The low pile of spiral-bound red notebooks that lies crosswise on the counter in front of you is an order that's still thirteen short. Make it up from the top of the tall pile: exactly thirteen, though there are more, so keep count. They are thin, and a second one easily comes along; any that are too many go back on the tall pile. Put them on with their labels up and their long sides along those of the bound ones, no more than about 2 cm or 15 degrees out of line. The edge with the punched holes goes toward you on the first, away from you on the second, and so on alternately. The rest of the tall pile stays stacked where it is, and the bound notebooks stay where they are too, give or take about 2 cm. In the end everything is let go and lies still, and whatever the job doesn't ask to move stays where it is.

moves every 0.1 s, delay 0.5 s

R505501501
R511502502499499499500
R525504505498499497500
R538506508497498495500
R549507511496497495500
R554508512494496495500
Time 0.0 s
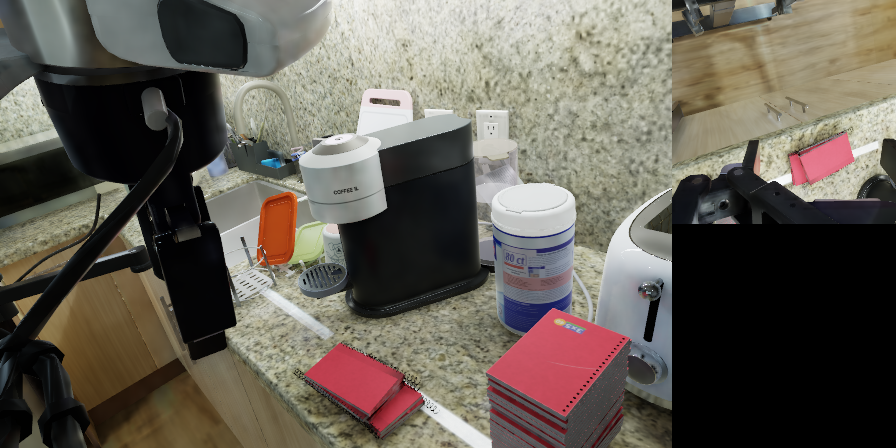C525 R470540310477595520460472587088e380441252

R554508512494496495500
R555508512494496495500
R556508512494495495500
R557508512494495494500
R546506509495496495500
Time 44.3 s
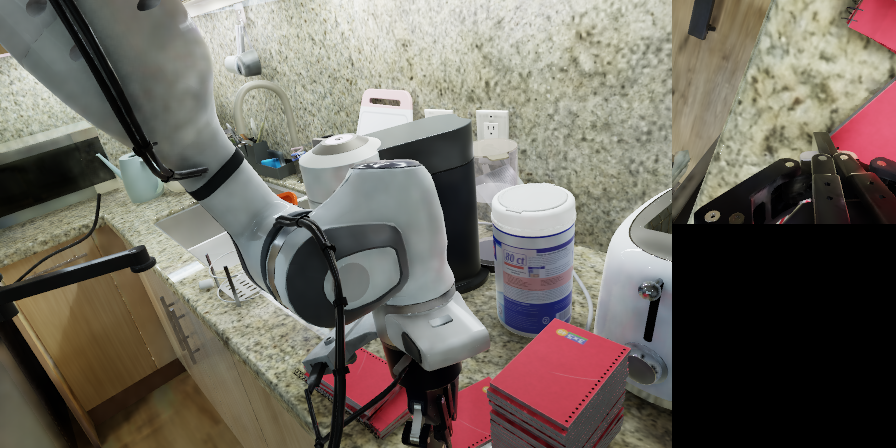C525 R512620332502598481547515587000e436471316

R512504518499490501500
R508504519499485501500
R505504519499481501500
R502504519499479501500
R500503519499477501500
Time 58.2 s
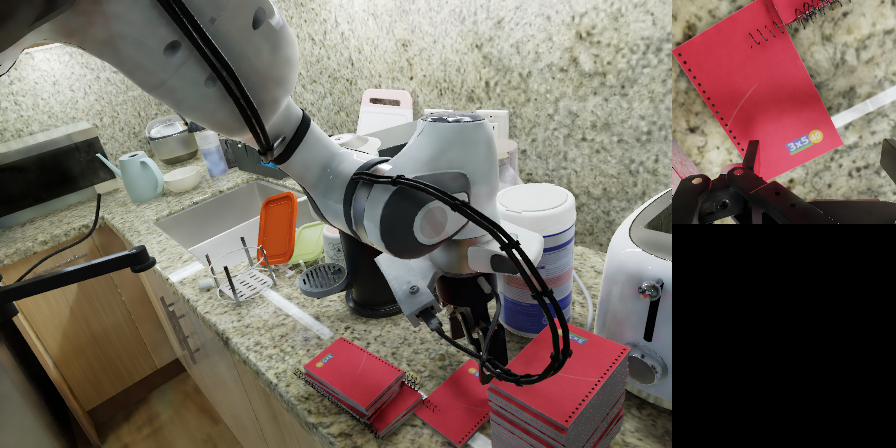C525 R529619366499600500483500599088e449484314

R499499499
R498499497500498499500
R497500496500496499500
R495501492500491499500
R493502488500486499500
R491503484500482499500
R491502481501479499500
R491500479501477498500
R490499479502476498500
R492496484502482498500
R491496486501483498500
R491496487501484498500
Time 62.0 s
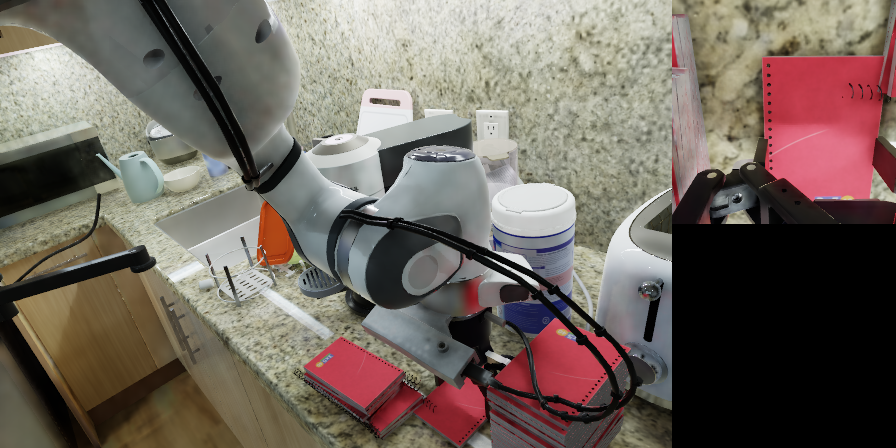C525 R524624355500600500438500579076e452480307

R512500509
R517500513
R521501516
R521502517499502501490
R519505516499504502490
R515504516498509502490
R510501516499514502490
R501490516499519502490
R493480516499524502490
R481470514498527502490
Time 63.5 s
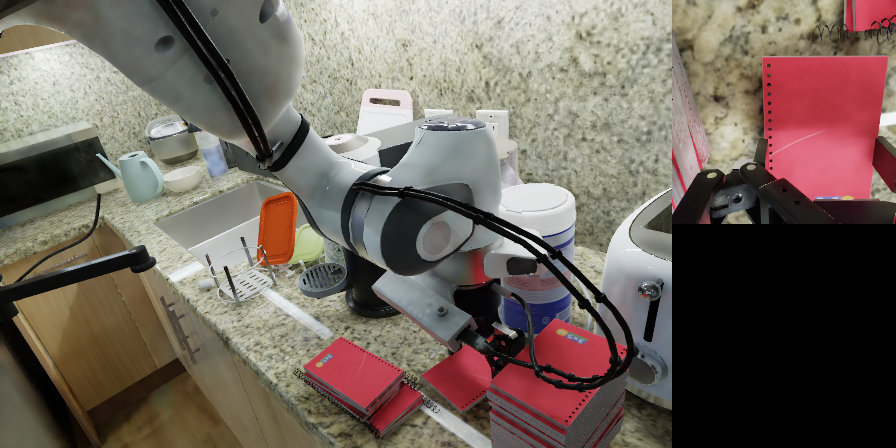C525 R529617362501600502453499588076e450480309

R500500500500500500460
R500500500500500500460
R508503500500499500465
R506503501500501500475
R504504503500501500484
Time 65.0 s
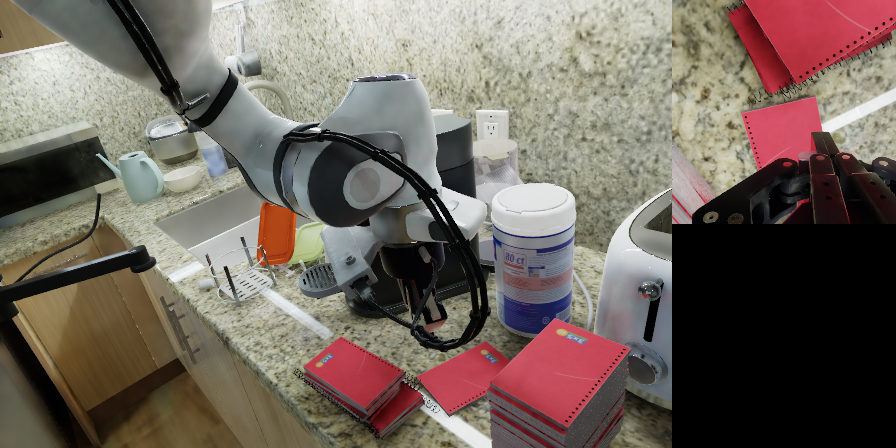C525 R514605366501600501483500599007e439468310

R523523504500491500540
R520519505500492500532
R517516506501493500523
R515513505500494500515
R513512505500494500506
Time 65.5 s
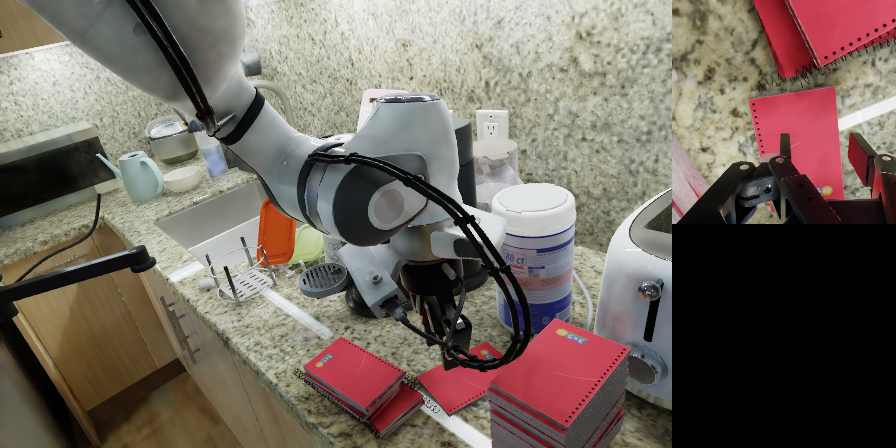C525 R520612364500600500475500597051e444473311

R511509504500496500500
R510509504500496500500
R510509504500496501500
R511509503500495501500
R509508503500496501500
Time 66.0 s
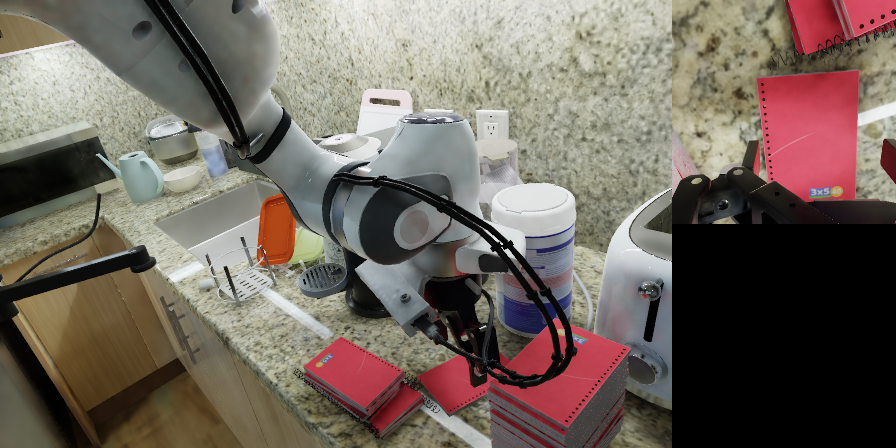C525 R524617364500600500468500595088e448479311

R507507503500497501500
R505505503
R504503503
R504503503
R504503503
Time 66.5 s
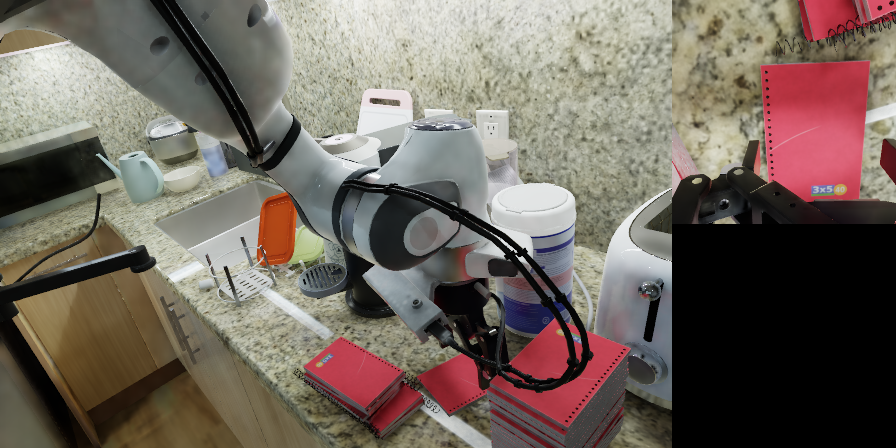C525 R527619364500600501465500594088e449481312

R503503502
R501503501
R500501500
hold
hold
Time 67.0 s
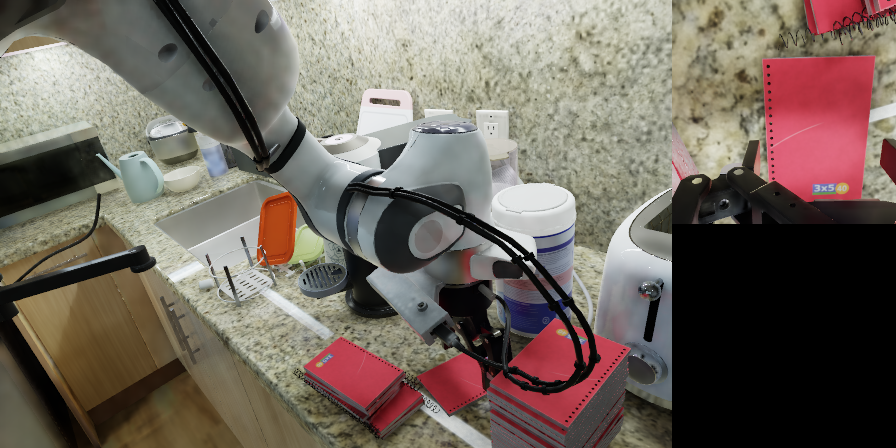C525 R528620364500600501463499593088e450483311

hold
hold
hold
R497502498
R496504497499499499500
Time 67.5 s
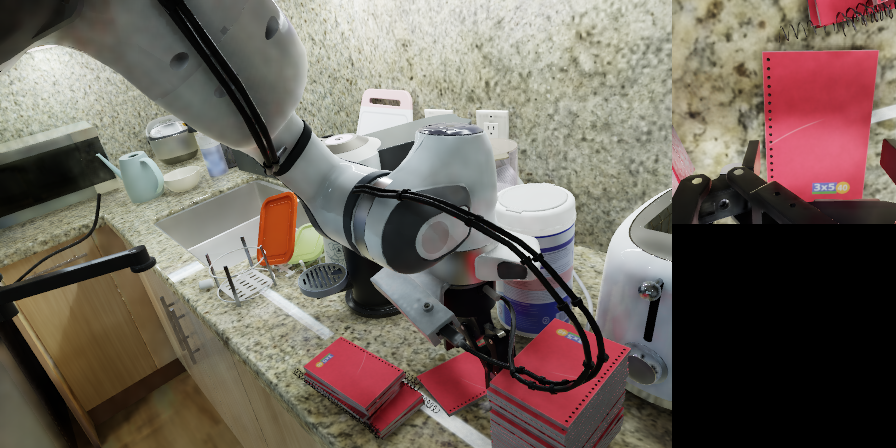C525 R528621365499600501462499593088e451484311

R495505497
R495507497
R495507498
R496506498
R497505499
R498504500
R499502500
hold
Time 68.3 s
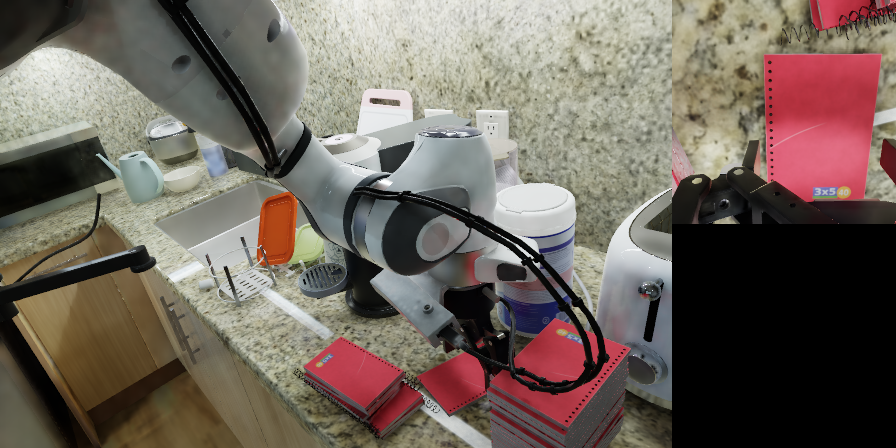C525 R528622364499600500462500592088e452484311

hold
hold
hold
hold
R498501499
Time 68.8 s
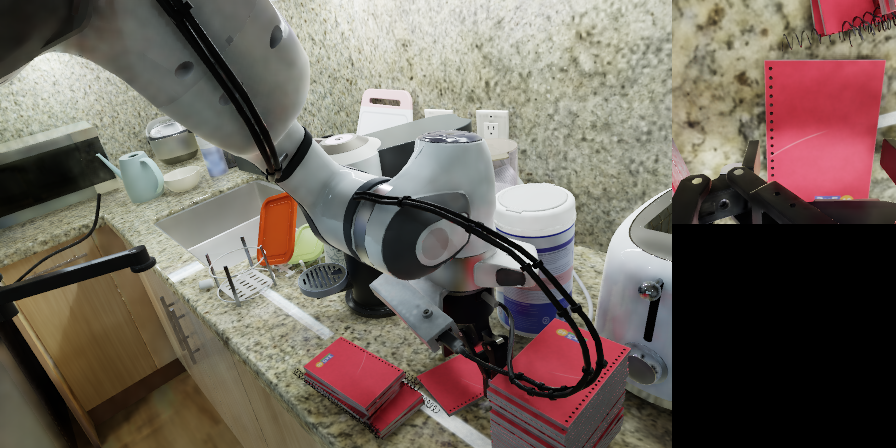C525 R527623364499600499462500592088e452485312

R499501499500500499478
R499500498500500500478
R500499498500500500481
R501499498500501500490
R500499498500500500490
R500499499500500500490
hold
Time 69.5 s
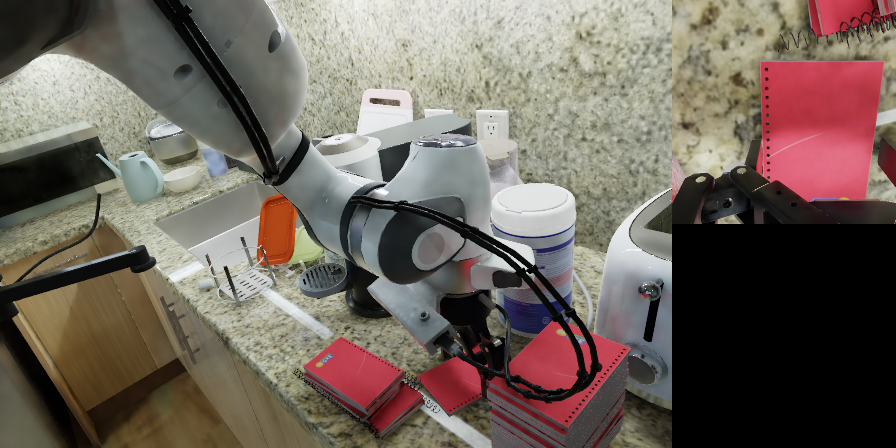C525 R527624365500600500461500592081e452485312

hold
hold
R499496500
R499494500
R499488500500504500490
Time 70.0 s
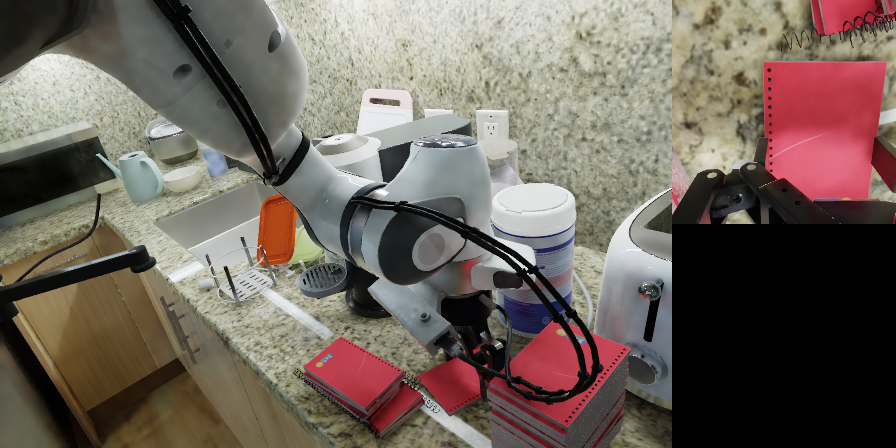C525 R527624364500600500461500592076e451485312

R499481500500507501490
R495472501500515501490
R490466501500521501490
R480464500500526502490
R471463500499528503490
R461467499499529503490
R454470498499529503490
R447476497500529503490
R444481497500528503490
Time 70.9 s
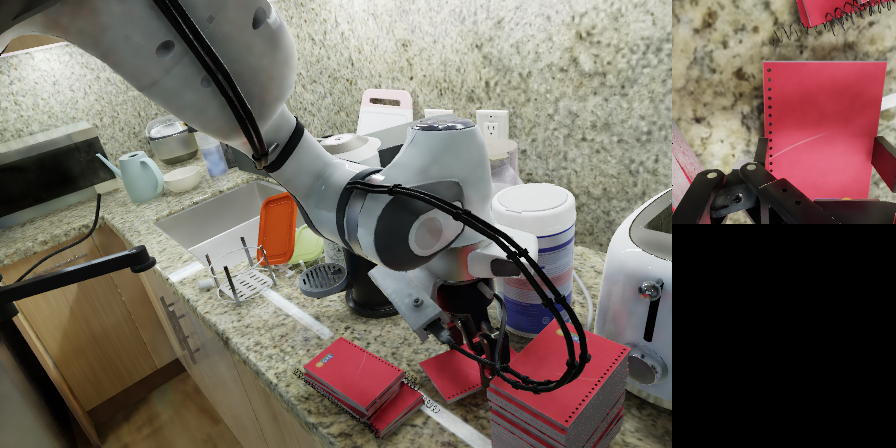C525 R528618364502600501473500596076e449481312

R456486497500522502490
R457490497501522501490
R456493498501523501490
R465495498501519501490
R463496500501520501490
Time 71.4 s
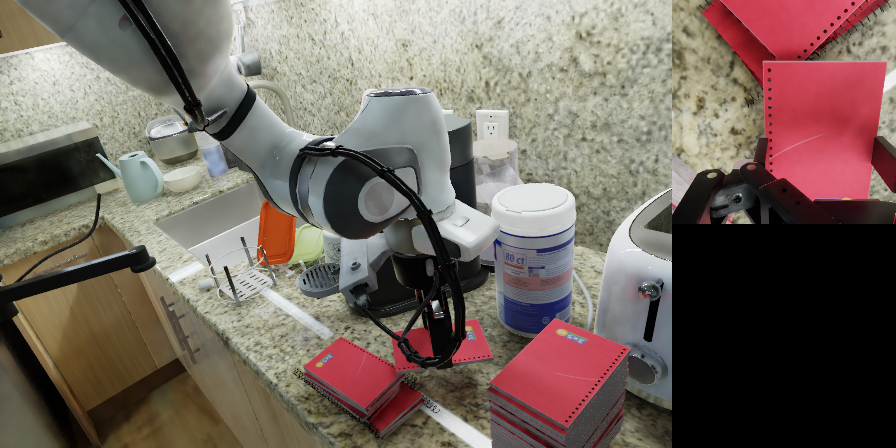C525 R518609365502600500503500600076e441472313

R466496501501521500490
R472496501501519500490
R474498502501520500490
R477499502501520500490
R481500502501519501490
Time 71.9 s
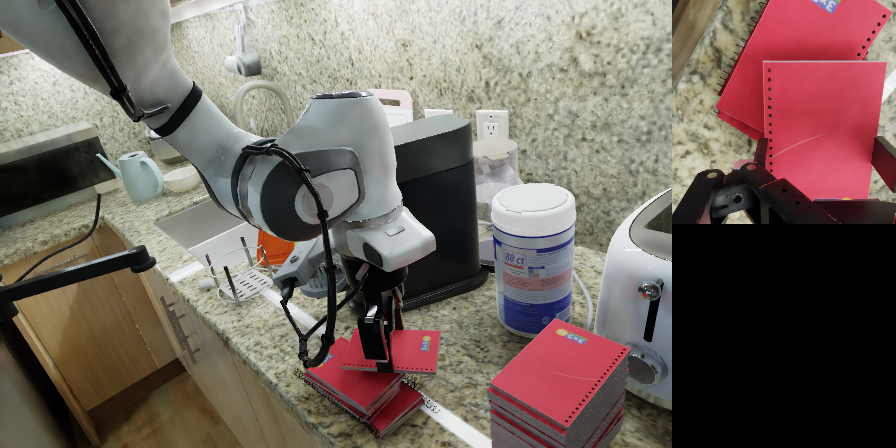C525 R501607365500600499531501595076e431464313

R484502502501519501490
R488503503502518500490
R491503503502517500490
R493502503501513500490
R496503504501512501490
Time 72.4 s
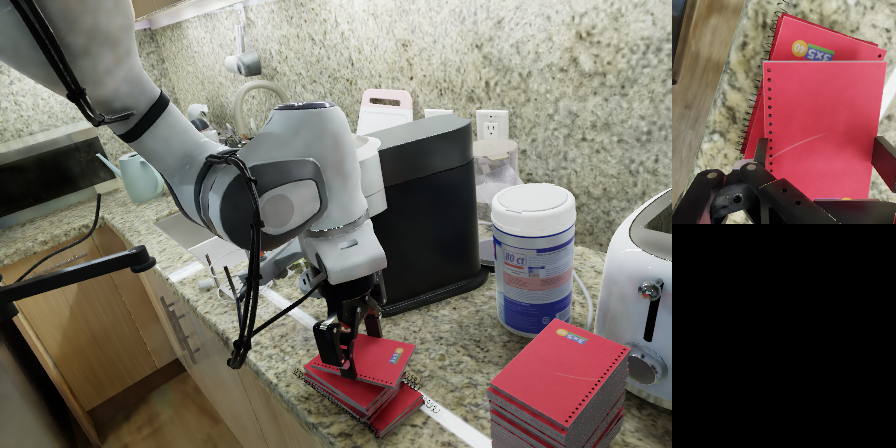C525 R492608365501600499552501585076e426462314

R498505505501512501490
R499506505501510500490
R500507505501507500490
R500507505500504500490
R500506506500503500490
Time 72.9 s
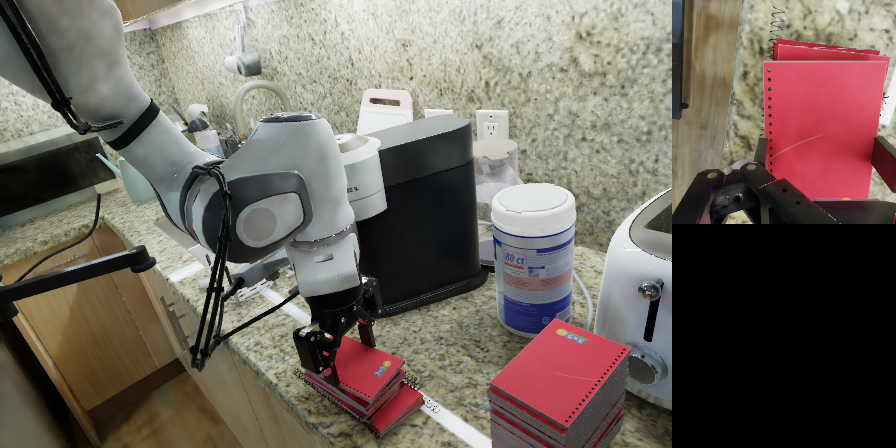C525 R488610364501600499566500575076e424461315

R500505506
R501504507
R501503507
R501503506
R502502506
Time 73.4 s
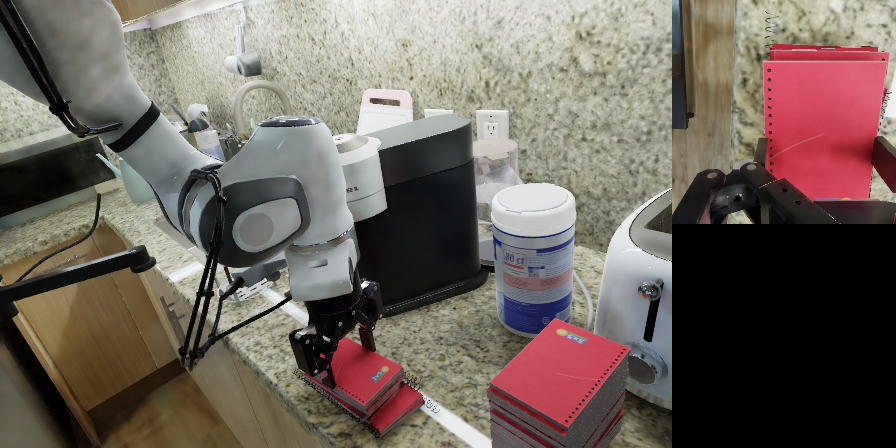C525 R487611363500600499572500569076e424462315

R503502505
R503501504
R502501502
hold
hold
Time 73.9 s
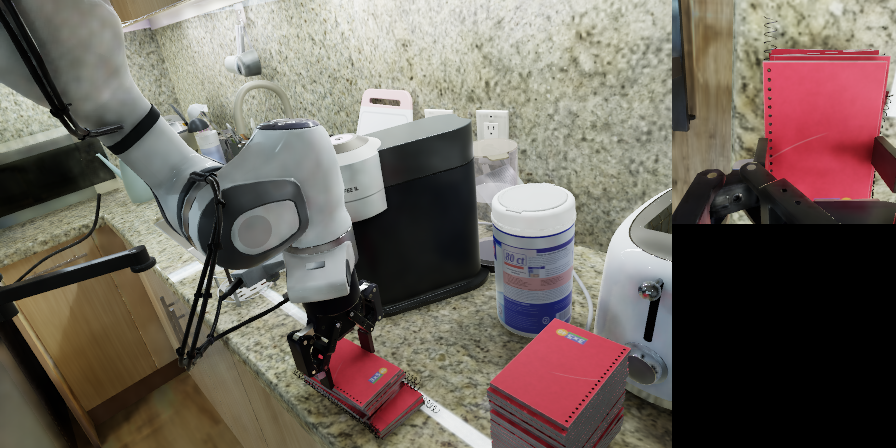C525 R487611364500600500573500568076e424462316

hold
hold
hold
hold
hold
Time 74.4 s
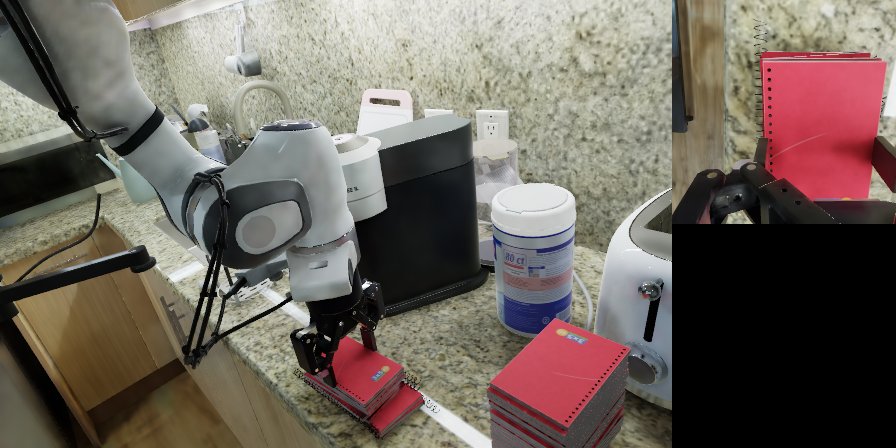C525 R488612365501600500574500568076e424463317

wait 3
R499494499500500501514
R499490499500500501512
R499478499500495501512
R499467499500490501500
R501455497500481501500
R503447494500475500500
R510444487500471500500
R516445481500470501500
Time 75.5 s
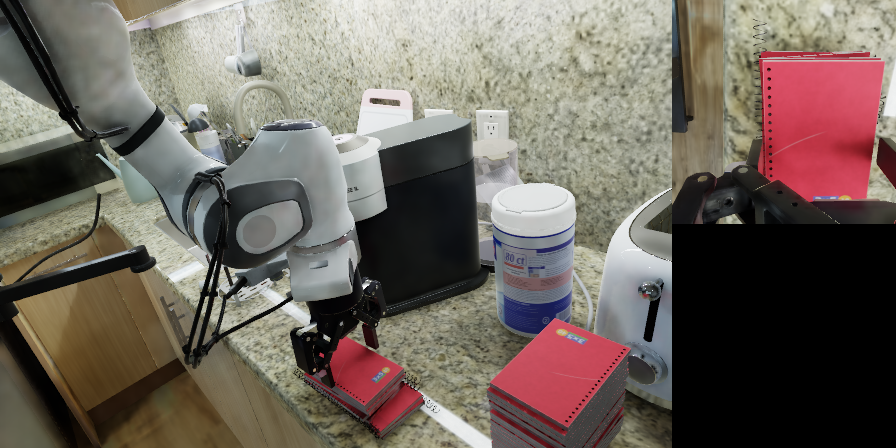C525 R488612365501600500574500568086e424462316

R525452473499469501500
R532458469499469500500
R537471468499470500500
R538481469499472500500
R531490475499477500500
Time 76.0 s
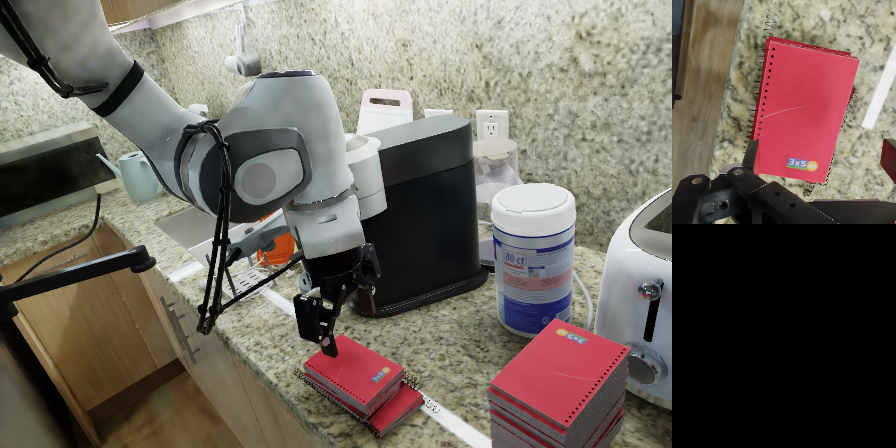C525 R491598366501600501557499582088e422456309

R532495477498477500500
R534498478498477500500
R533501481498478500500
R538503479498477500500
R540504478498477500500
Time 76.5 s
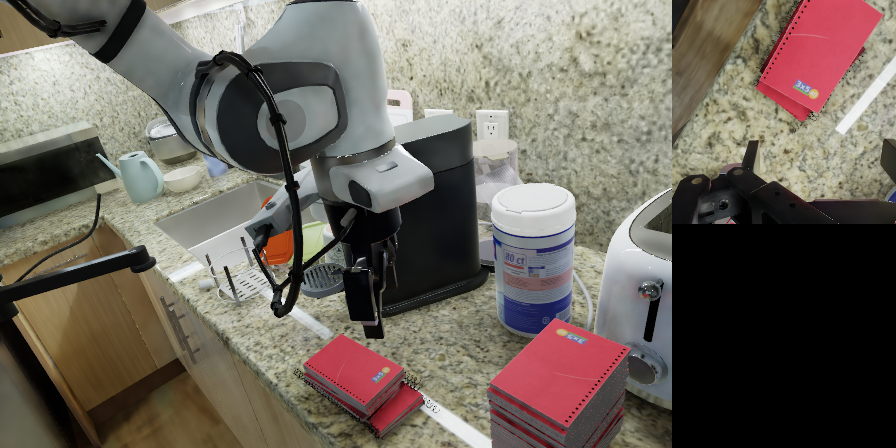C525 R503585356500600501526499596088e423452300

R538504480498478500500
R540505479499477501500
R541505479499475501500
R536505483499478501500
R534507485499479500500
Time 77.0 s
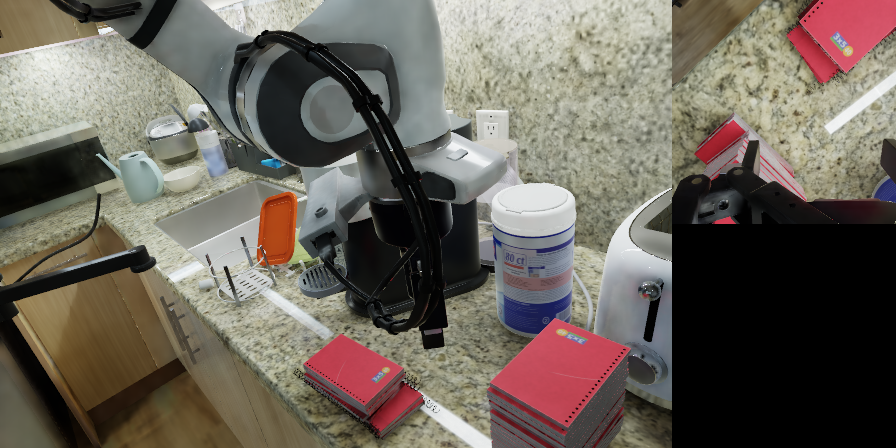C525 R515583347500600501502499600088e428453298

R530508488499479500500
R527508490499480500500
R521507492499484501500
R519506493499485501500
R517505494499485500500
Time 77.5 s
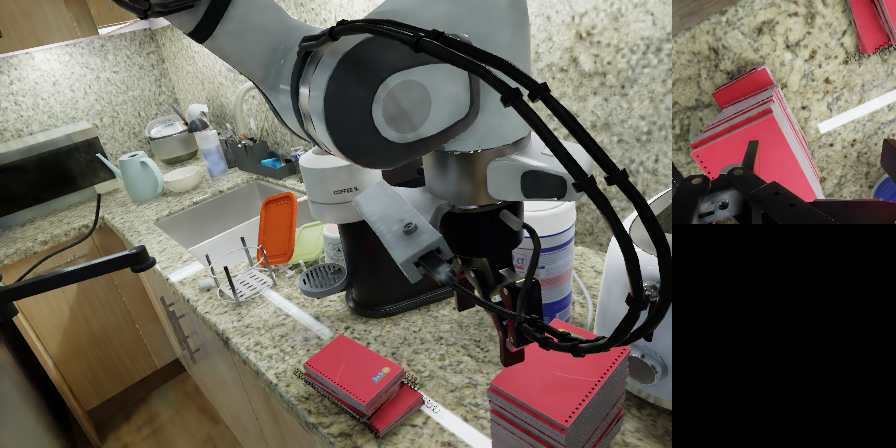C525 R529584338500600501477499597088e435457297

R515505495499485500500
R514504495499486500500
R513504495499487500500
R511504496499489500500
R511504496498488500500
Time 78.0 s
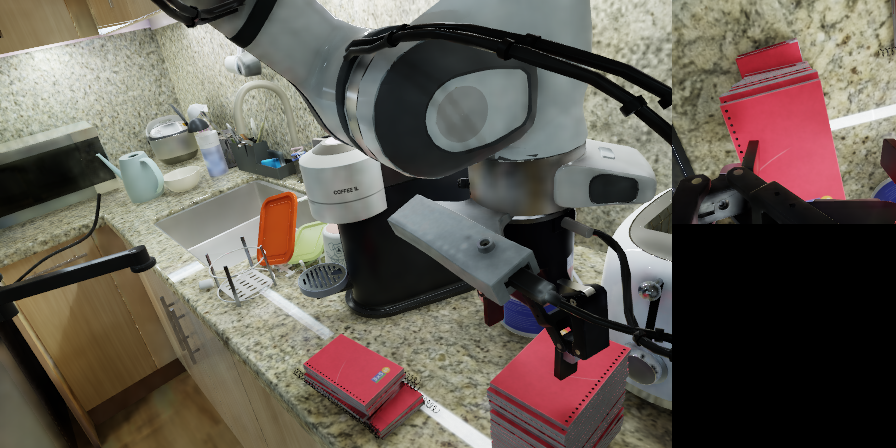C525 R536585334500600501460499592088e440460296

R511505496498486500500
R509504497498488500500
R507504498499492500500
R506503498499494500500
R505502499499496500500
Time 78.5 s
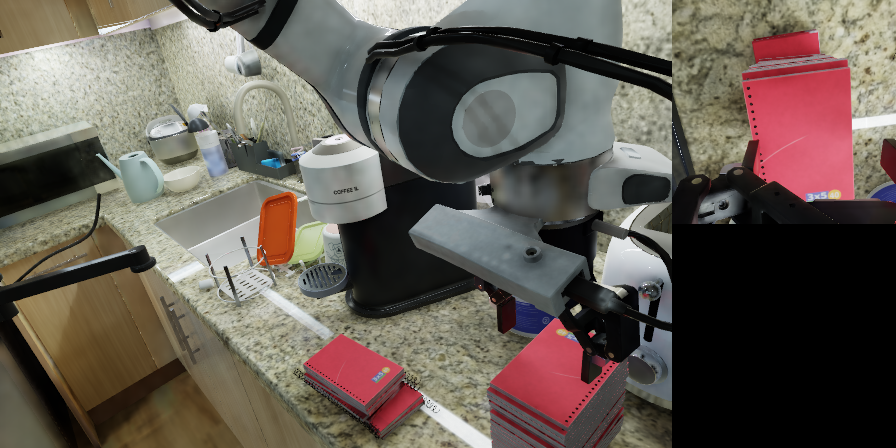C525 R540586332500600501448499585088e442462295

R504501499499496500500
R504501500499496500500
R503502500499497500500
R503502499
R502501499
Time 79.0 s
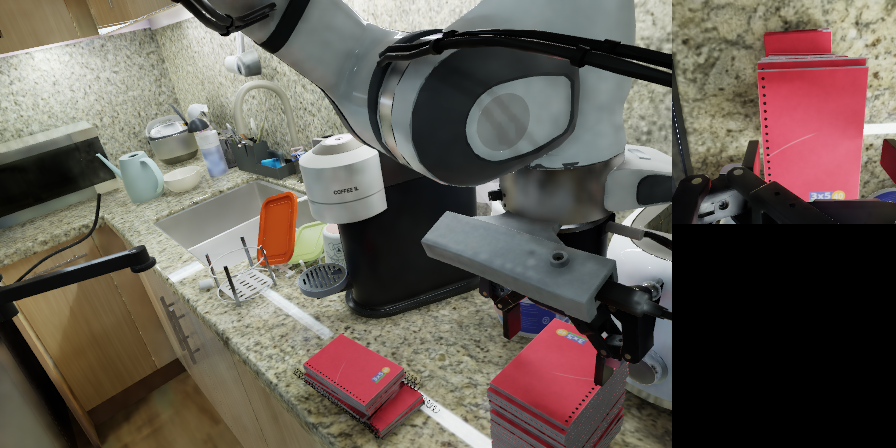C525 R541587331500600501441499581088e444463295

R501501500
hold
hold
hold
hold
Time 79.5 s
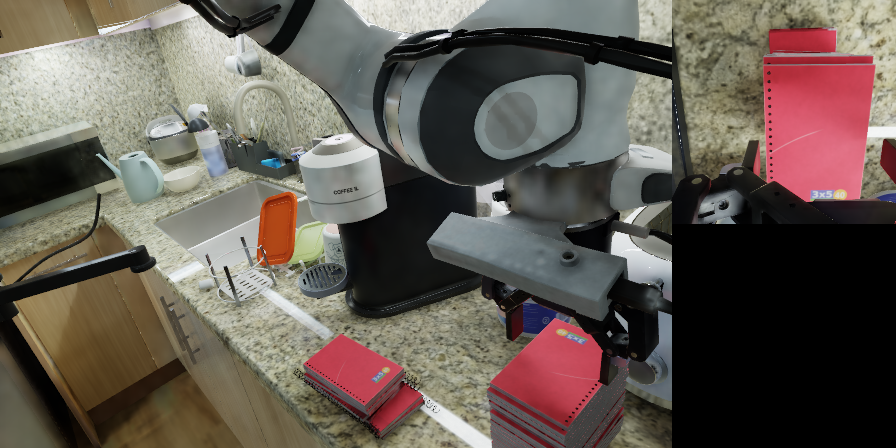C525 R542587331500600500439500579088e445463295

hold
R501503501
R502507502
R502509502
R502510502
R502508502
R503506502
R503503502
R503501502
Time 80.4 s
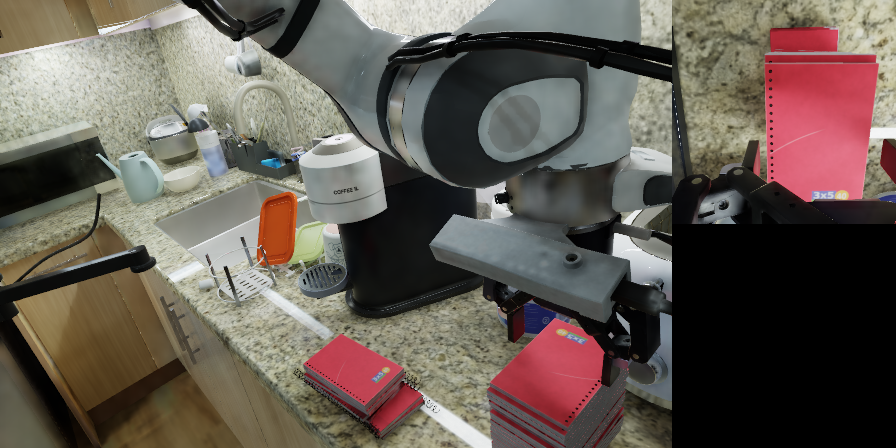C525 R542588331499600500438500579088e445464295

R503501502
R503501501
R502501501
R502501501
R502501501
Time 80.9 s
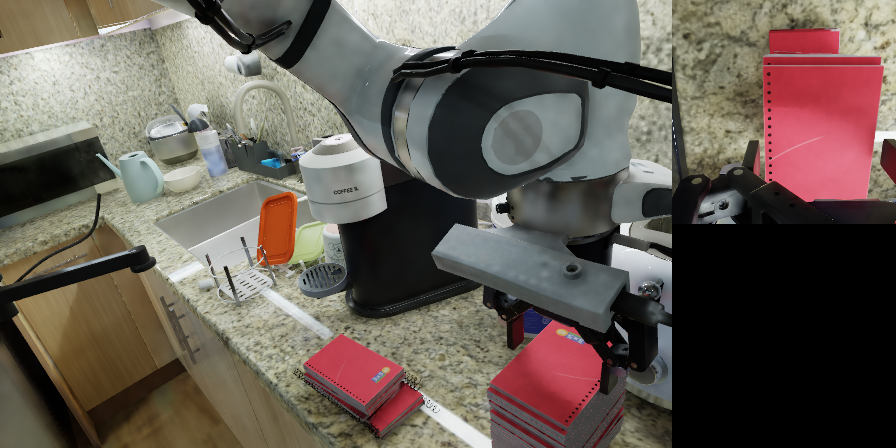C525 R542590331499600499438500579088e446465296

R502501501
R501501501500501500478
R500501501500501500478
R500500501500501500480
R500500501500501500490
R500499501500501500460
R500497501500501500460
R498494501500496500460
R497491502500491500490
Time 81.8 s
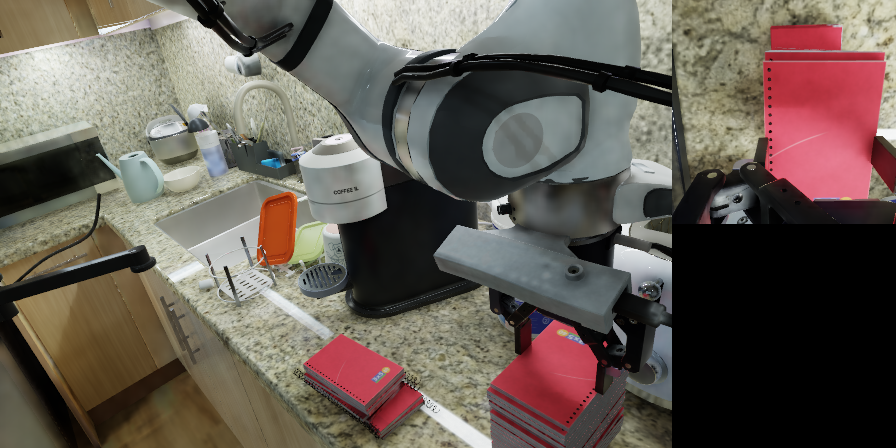C525 R543591331499600500438500579076e446466296

R491488505500483500490
R485484506500477500490
R477482508500473500490
R470481508500472500490
R460484509499471501490
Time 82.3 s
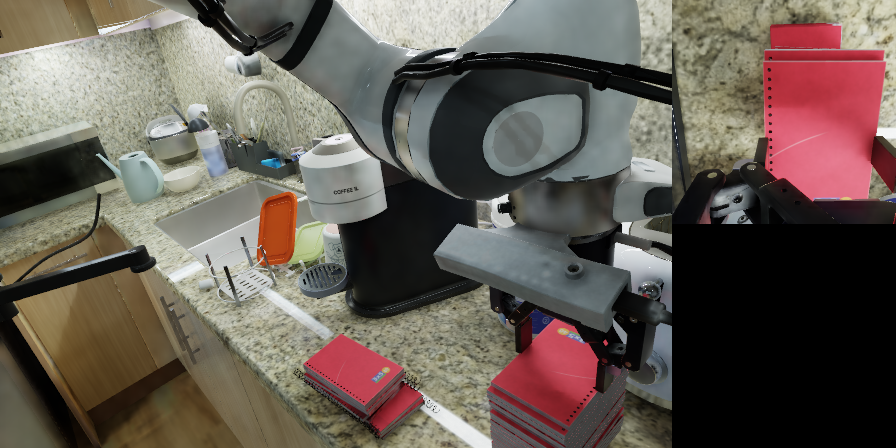C525 R543590332500600500438500578076e446465296

R454487510499471501490
R449489512499471500490
R447491513499471500490
R458492506499478499490
R458493506499478499490
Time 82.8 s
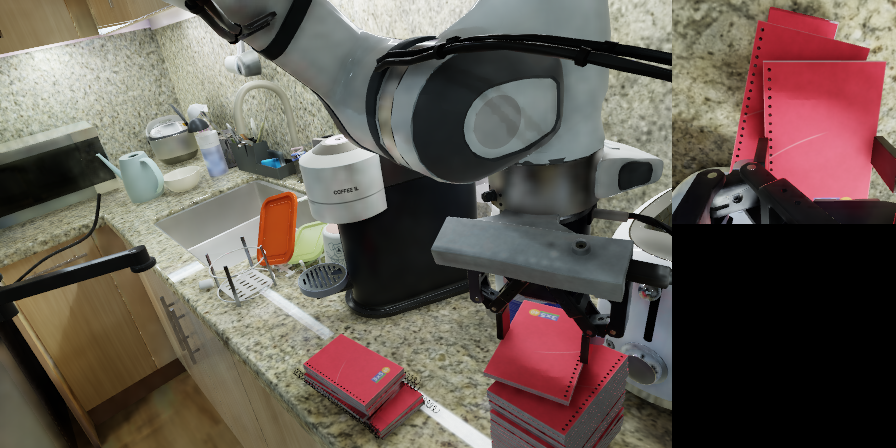C525 R540588338500600501420499560076e445464295

R456493507499477499490
R462493505499481499490
R458493508499480498490
R455493509498477498490
R461493506498480498490
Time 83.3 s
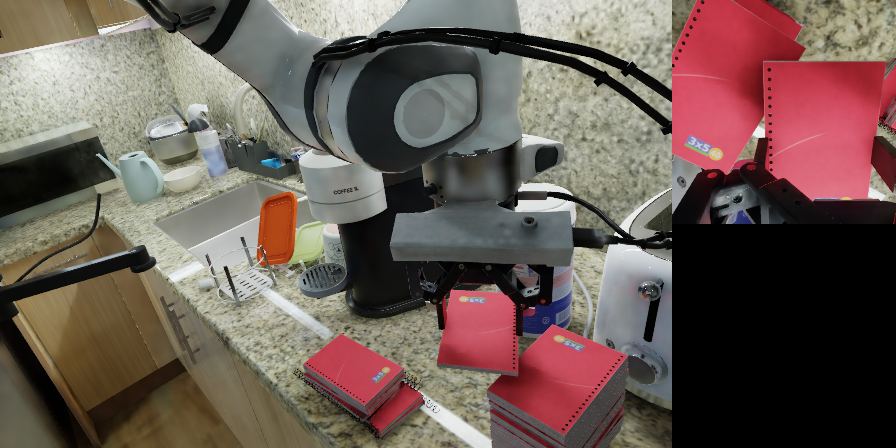C525 R526586346498600501406498533076e439459294

R458497507499479498490
R457500508499477498490
R464501504499481499490
R463506505499479499490
R462510506499477498490
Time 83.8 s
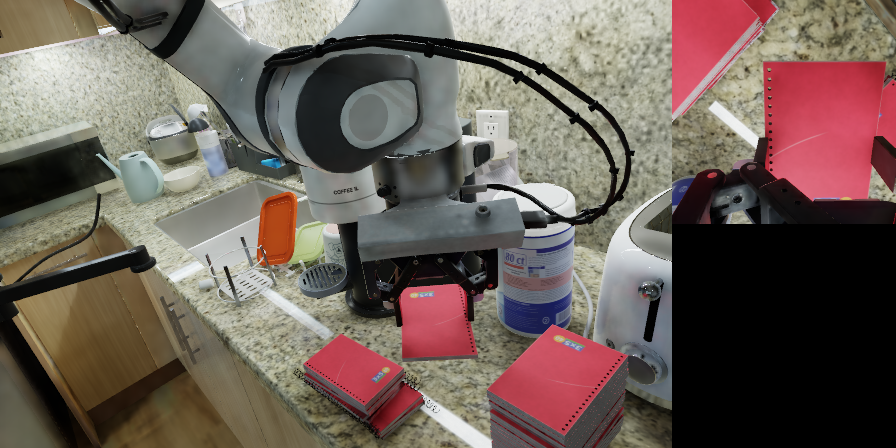C525 R516586352498600501401498513076e435456294

R469508502499481498490
R468514504499479498490
R468520505499476498490
R469527505499473499490
R471531505499473499490
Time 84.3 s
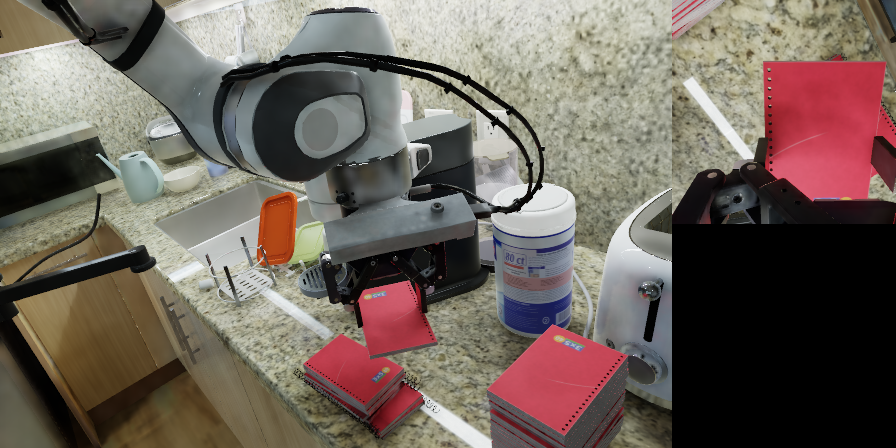C525 R503589360498600501401498488076e432454295

R479526502499478499490
R486524499499479499490
R490521497499480499490
R492519497499481499490
R494513496499485499490
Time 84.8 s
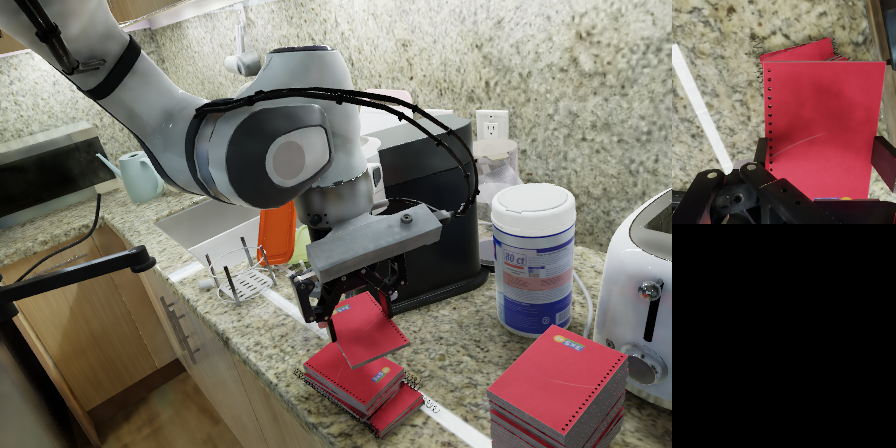C525 R492595364499600501407499463076e432455297

R495512496499487499490
R497510496500489499490
R498510496500490499490
R498510496500490499490
R498508495499492499490
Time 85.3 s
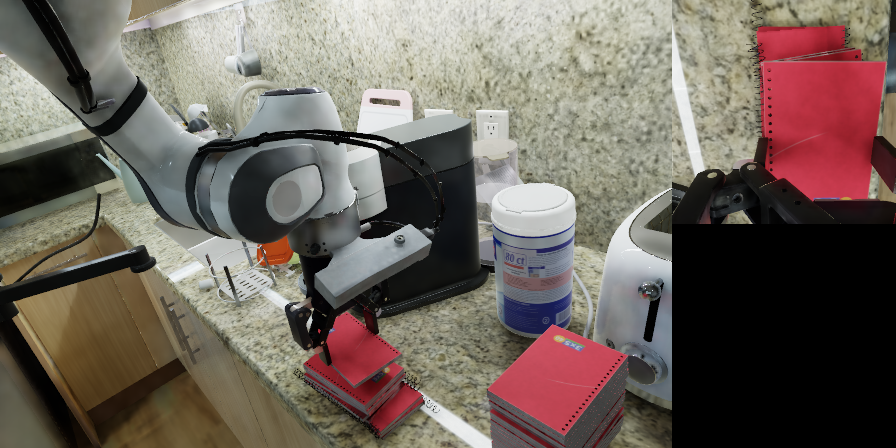C525 R488604366499600500417499445076e435458300

R499508495499493499490
R500508495499495499490
R500506496500496499490
R501504496500496499490
R501502495499496499490
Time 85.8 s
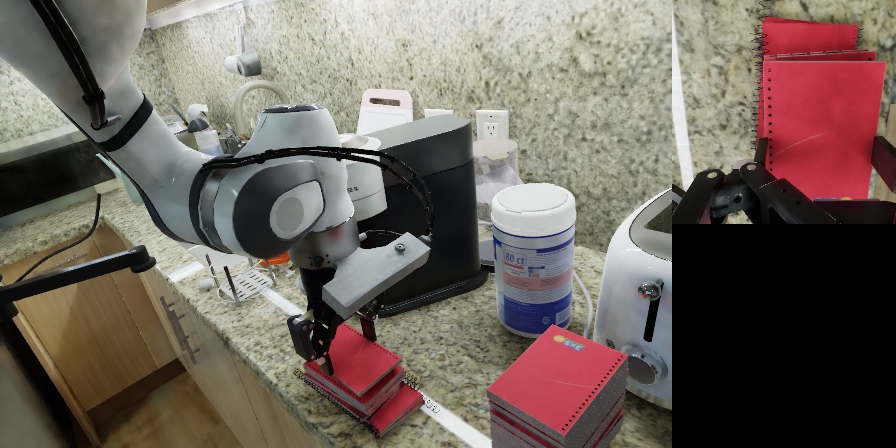C525 R487608366499600500423499437076e436460302

R501501495499496499490
R501501495499496499490
R501501495499496499490
R501501495499497500490
R501500495
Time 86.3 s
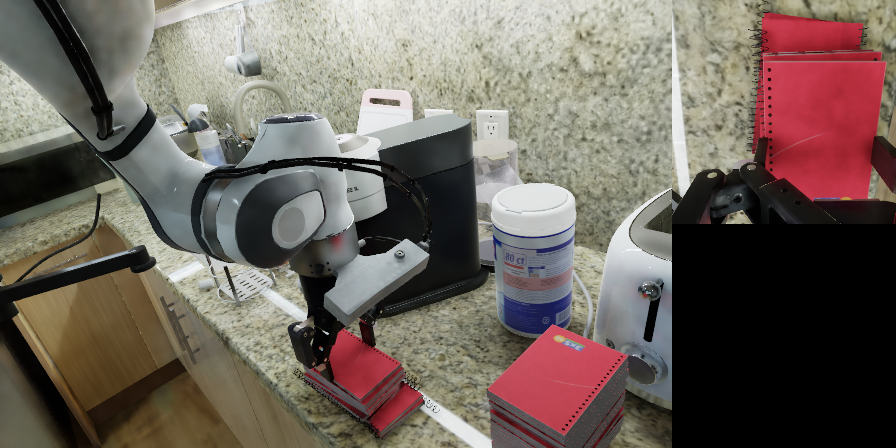C525 R487610366499600500424499435076e438461302

R500500496
R499500497
R498500498
R498500499
R498500499
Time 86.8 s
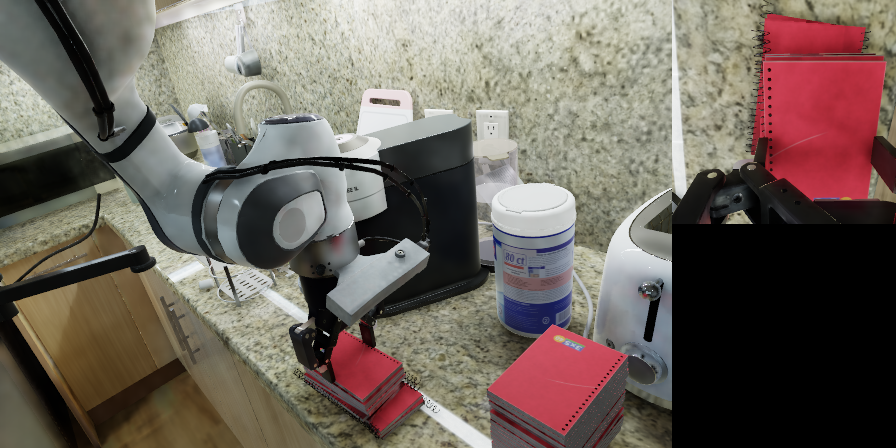C525 R487610366499600500426500433076e438462302

R498499499
R498499499
R498499499
R498499499
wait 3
R499495499500500500514
R499492499500500500512
R499483499500505500512
R499475499500510500507
R501465498500517500500
R502459497500523500500
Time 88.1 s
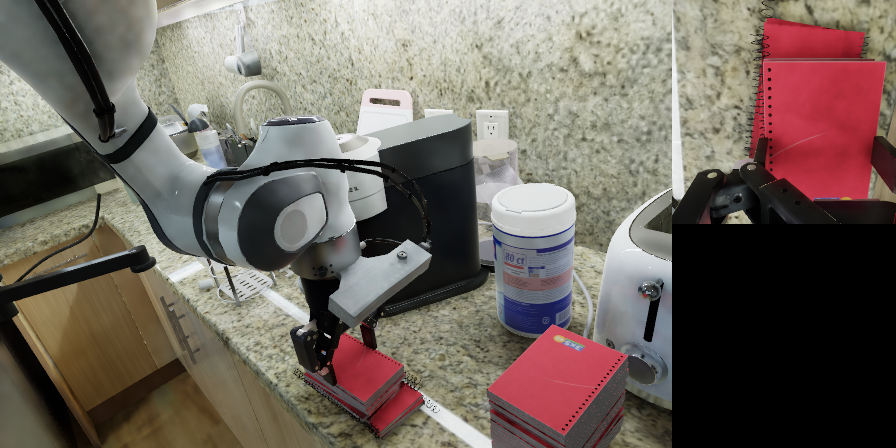C525 R487611365499600500427499432076e438462302

R506455494500527500500
R510454490500528500500
R517457485500529500500
R522461482500529500500
R528468480501529500500
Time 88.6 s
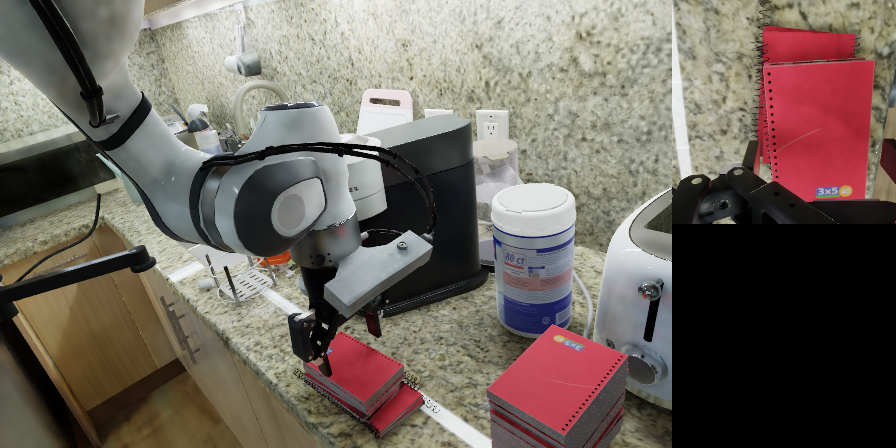C525 R488607365500600499423499436088e436460301

R533474480501529501500
R538483480501529501500
R542490480501529501500
R532495487501522501500
R533498489501521501500
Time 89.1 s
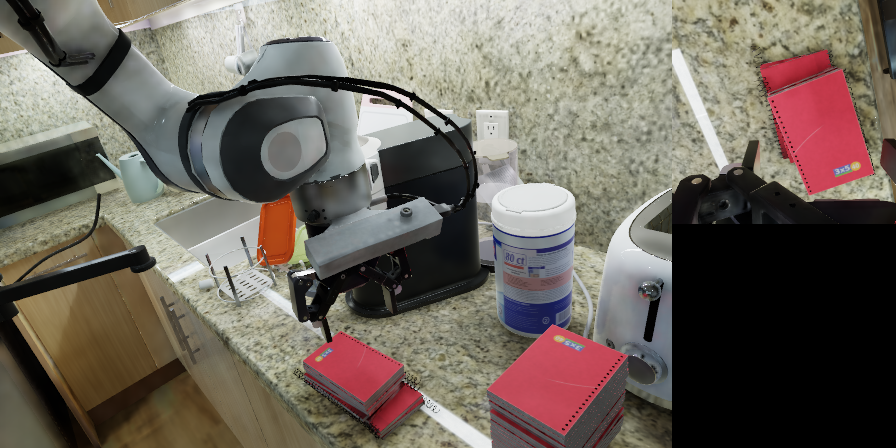C525 R495591360500600499406500467088e430453296

R536501489501522501500
R531503493501519501500
R536504490501521502500
R540504488501523502500
R535503492501519502500
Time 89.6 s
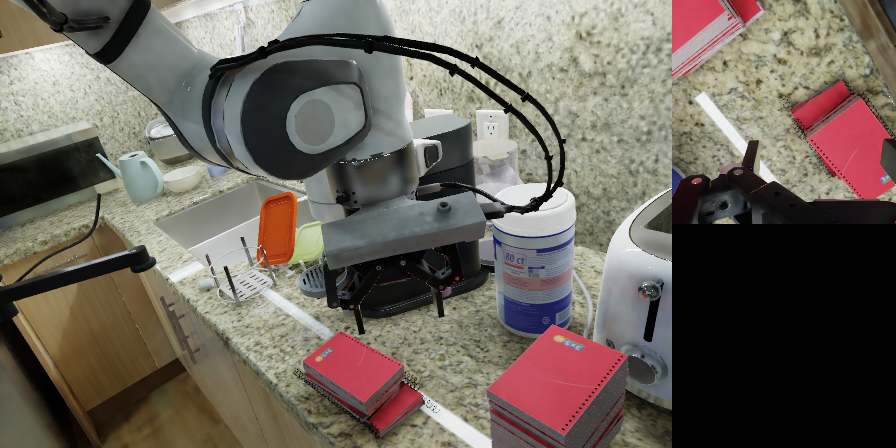C525 R507585350501600499400501497088e430452292

R539504490501521501500
R541504489501523501500
R533504493501519501500
R535506492501520501500
R534507492501521501500
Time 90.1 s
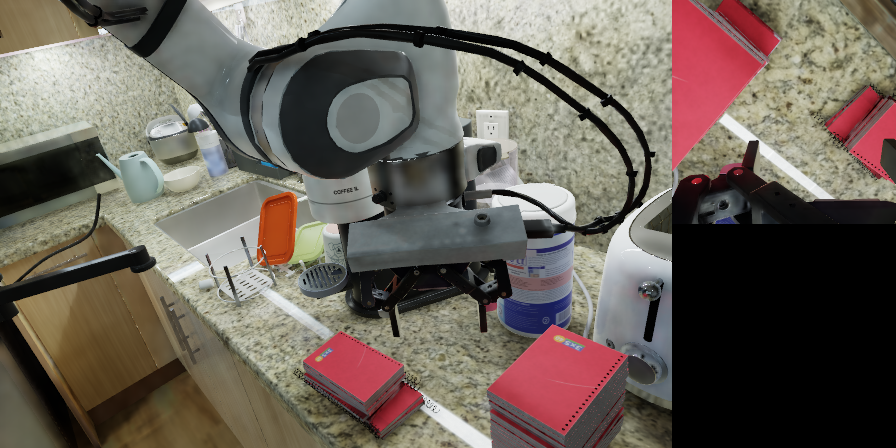C525 R517585344500600499402501520088e433454292

R530506495501519501500
R529507495501519501500
R527507497501518501500
R525507498501518501500
R521506499501515501500
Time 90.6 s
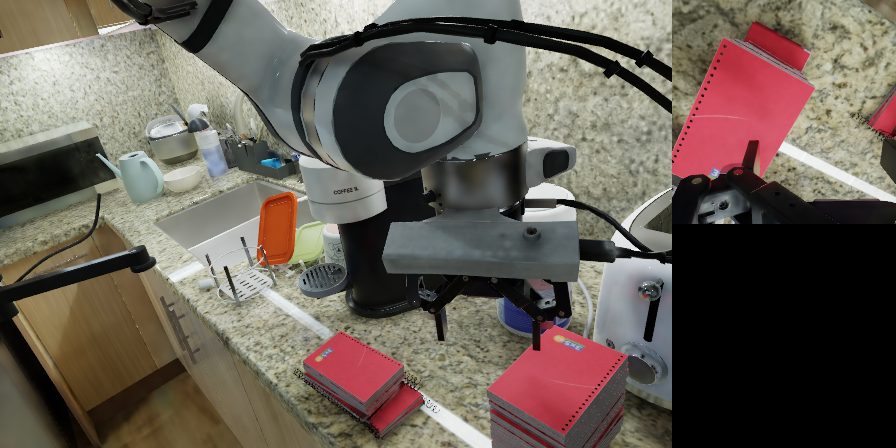C525 R528585337501600499409501542088e438457292

R519506500501514501500
R517506501501514501500
R517506501501514501500
R517506501501514501500
R515505501501513501500
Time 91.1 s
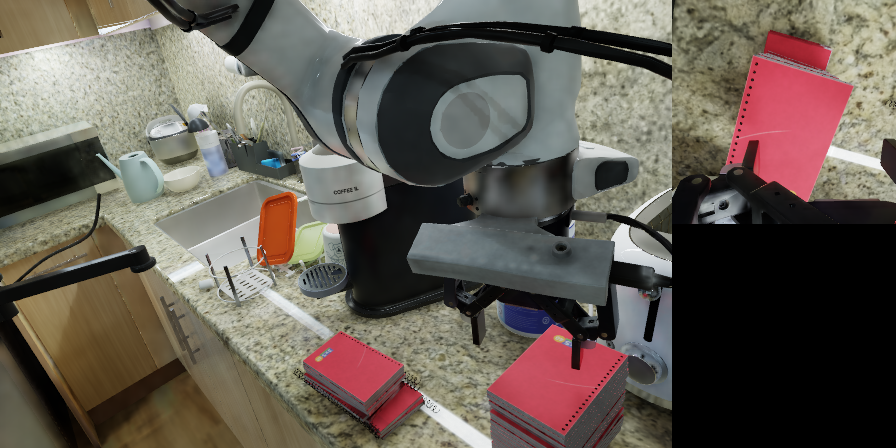C525 R536587333501600499419501559088e441460293

R514505502501513501500
R513505502501514501500
R511504503501511501500
R510504504501508501500
R508503505500505501500
